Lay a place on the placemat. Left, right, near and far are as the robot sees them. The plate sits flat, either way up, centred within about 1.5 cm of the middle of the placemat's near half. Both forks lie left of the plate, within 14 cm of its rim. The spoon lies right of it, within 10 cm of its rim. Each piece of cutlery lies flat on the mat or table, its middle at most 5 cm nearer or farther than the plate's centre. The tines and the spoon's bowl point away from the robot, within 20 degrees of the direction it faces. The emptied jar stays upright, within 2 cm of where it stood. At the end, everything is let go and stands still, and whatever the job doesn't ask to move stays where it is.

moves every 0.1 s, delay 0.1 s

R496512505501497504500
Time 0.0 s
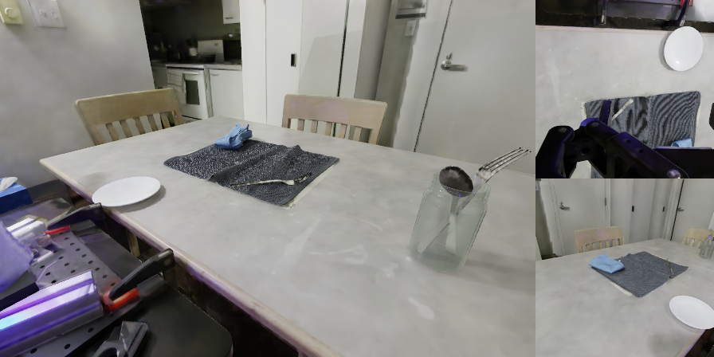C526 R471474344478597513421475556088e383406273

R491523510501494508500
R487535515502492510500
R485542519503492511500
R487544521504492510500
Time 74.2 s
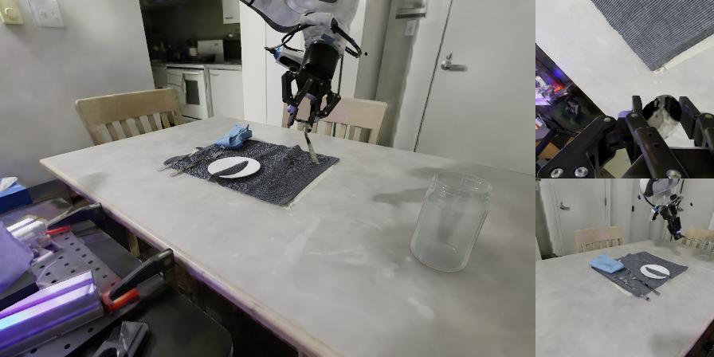C526 R512538388469583454591539510038e430444376

R496532521493526482490
R497533521493526482490
R498534521493526482490
R499535521493525482490
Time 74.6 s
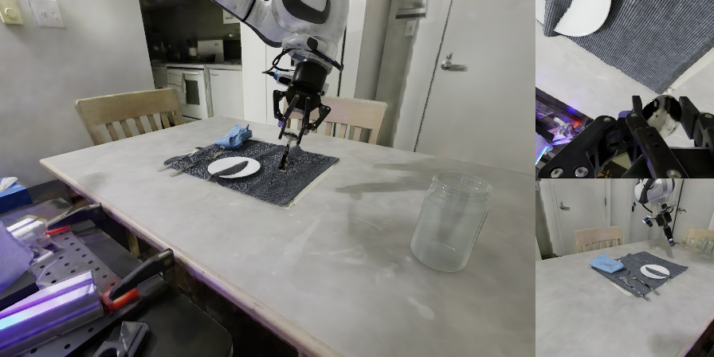C526 R508547394469584455595527484038e427449379

R500535521493525482490
R501536521493525482490
R502535520494524483490
R505528516496519486490
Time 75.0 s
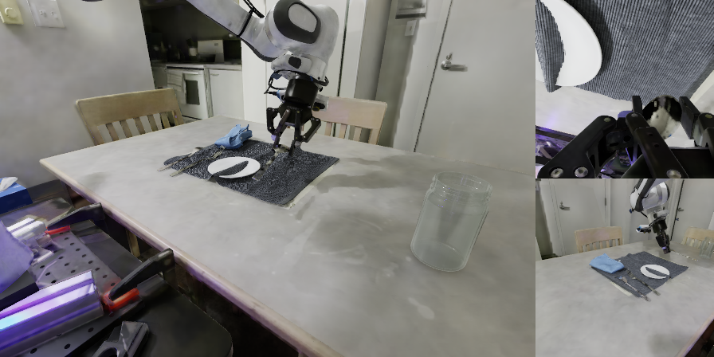C526 R504556399469584456591512460038e425455382

R507526513498512489490
R508523512499508492490
R508521511500505494490
R507519511501504495490
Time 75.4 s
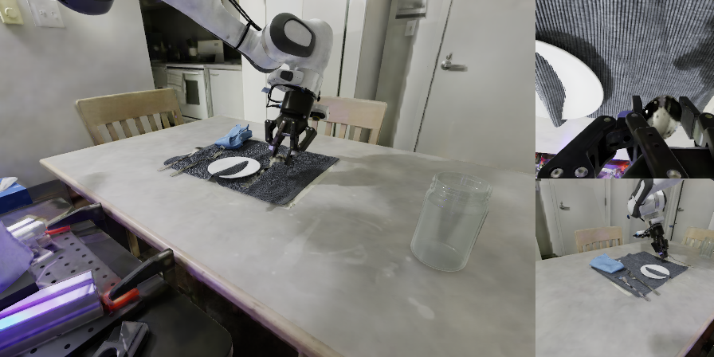C526 R503563401470585456586504449038e425459383

R508518510501504495490
R509517510501503495490
R509516509501503496490
R509516510502503496490
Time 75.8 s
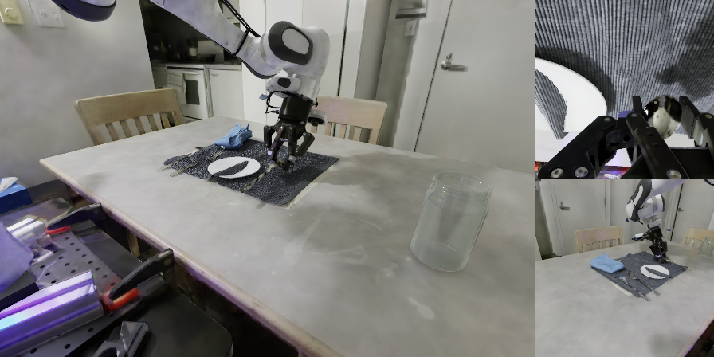C526 R502566402471584455585502448038e425461384

R509515509502503496490
R510512508502503496490
R511510508502503496490
R511508508502503496490
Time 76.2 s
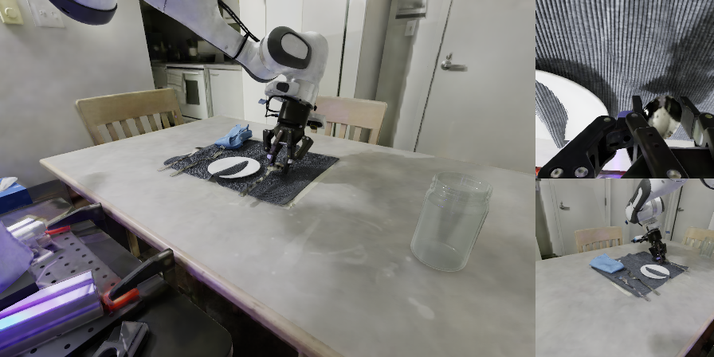C526 R502569402471584455585501447038e425463384

R511507508502502497490
R510506507502502497490
R510506507502502497490
R509506505502502497490
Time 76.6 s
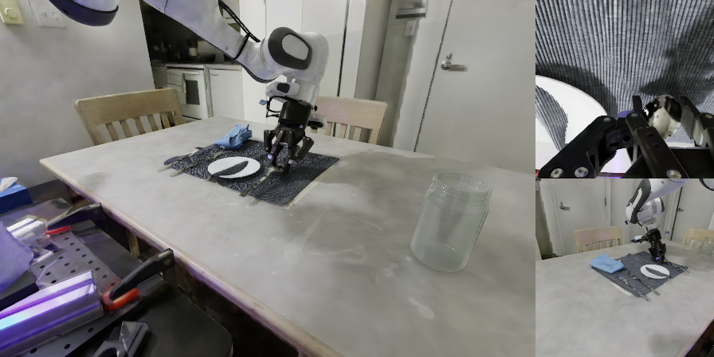C526 R503569403471585456584501446038e425463384

R506504503
R504502501
hold
hold
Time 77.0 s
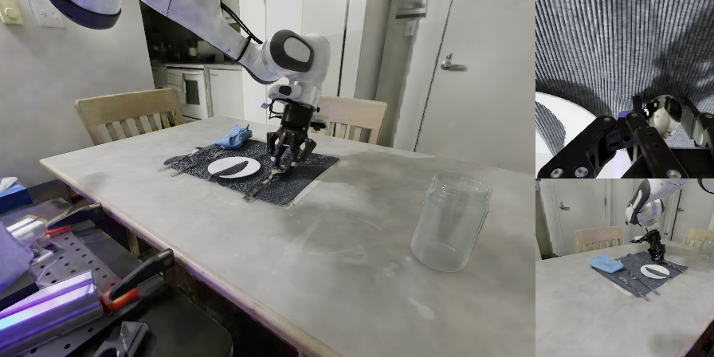C526 R505571404472586458584500445038e426465384

R500498500
R500498499
R499499499
R499499499
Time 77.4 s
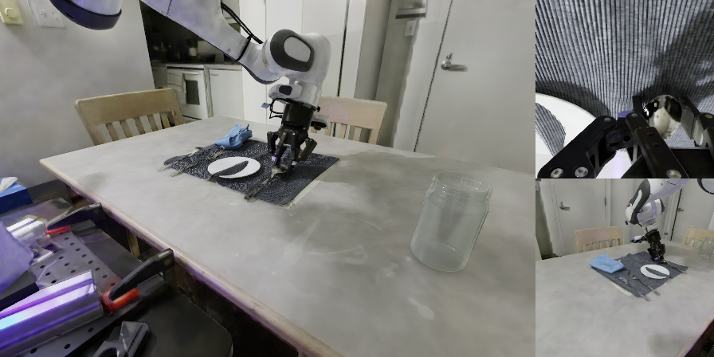C526 R505571405473586458584500445038e426465384

R498499499
R498499499
R498500499
R498500499
R498500499
R499500498
R499499498
R499499498
R499499499
R498499499
R498500499
R498500499500500501514
R498499499500500501513
R499499500500500501513
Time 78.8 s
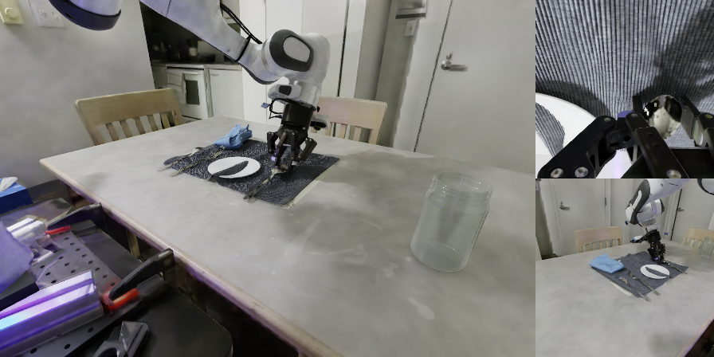C526 R505571404473586457584499445041e426465384

R499499500500500501507
hold
hold
hold
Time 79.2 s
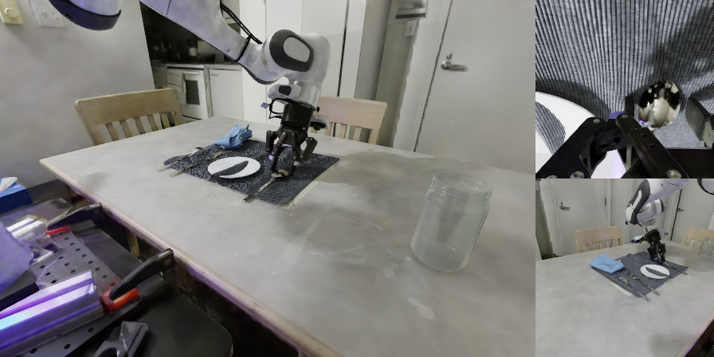C526 R505571404472586457584499445051e426465384

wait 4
R502488503
R504477506
R507465510
R509457514
R510446514500499500516
R510439512499499499516
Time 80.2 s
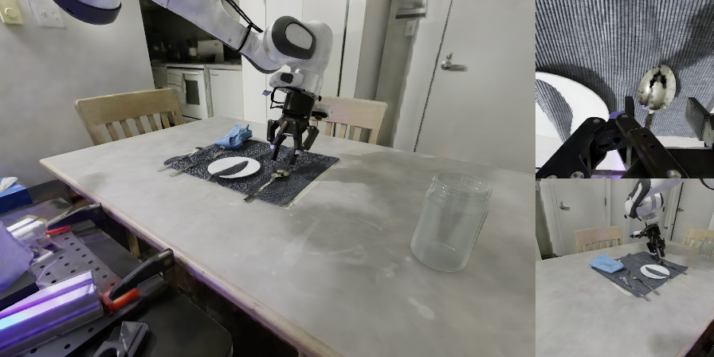C526 R506562407472586458584501445053e426462383

R509434509499500499534
R507431507499501499525
R504451504499501499517
R503471503499501499508
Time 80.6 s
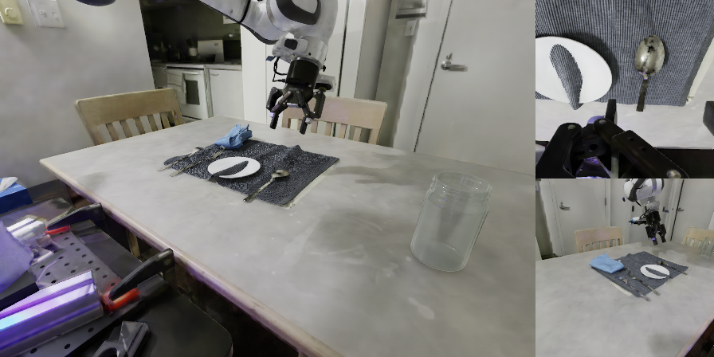C526 R508544409472586458584501446084e428455381

R502490501
R502500499497501499500
R502503499497501498500
R502503499497501498500
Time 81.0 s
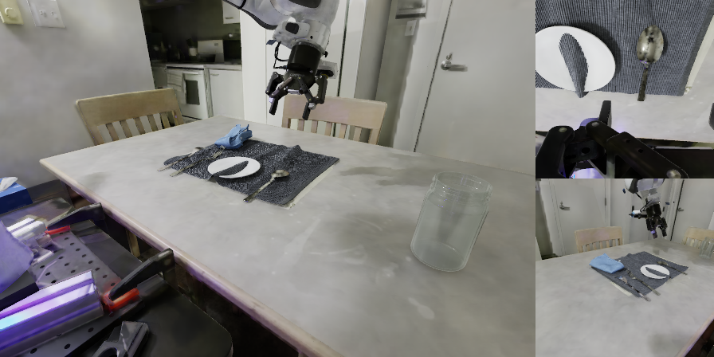C526 R508538410472587459584502446088e428452380

R502502500497501498500
R503502501
R503501502
R503501501
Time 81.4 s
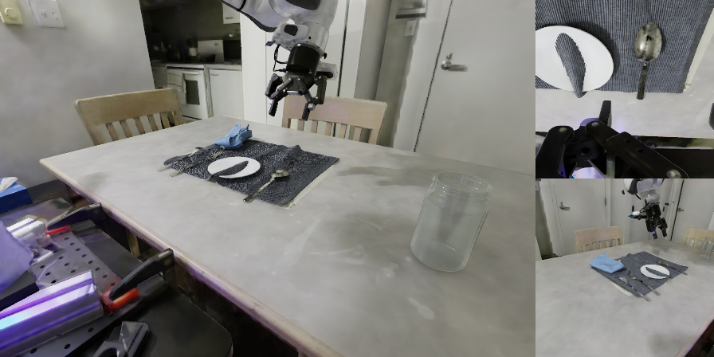C526 R508539410472586457584500445088e428452380

R502501500
hold
hold
hold
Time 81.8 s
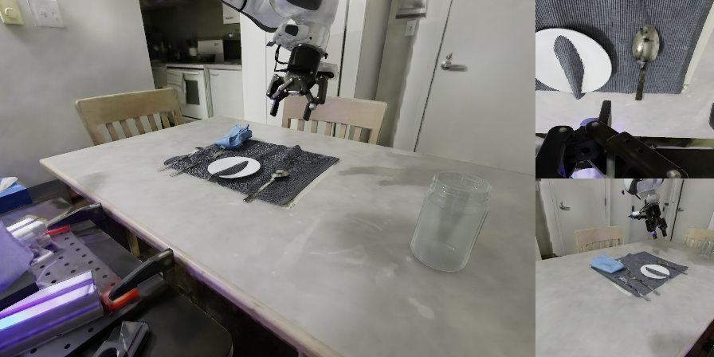C526 R508539410473586457583499445088e429452380

hold
hold
hold
hold
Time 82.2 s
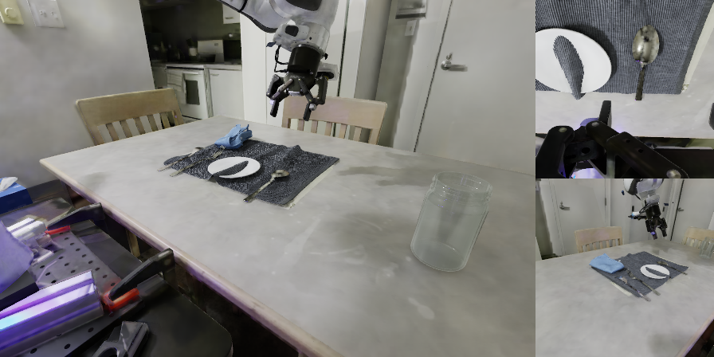C526 R508539410473586457583499445088e429452380

hold
hold
hold
hold
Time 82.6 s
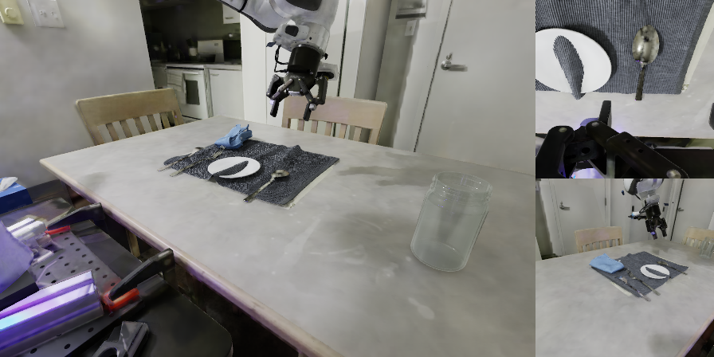C526 R508539410473586457583499445088e429452380

hold
hold
hold
hold
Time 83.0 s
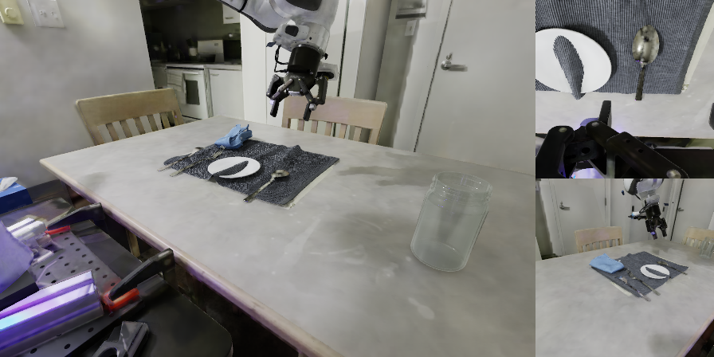C526 R508539410473586457583499445088e429452380

done
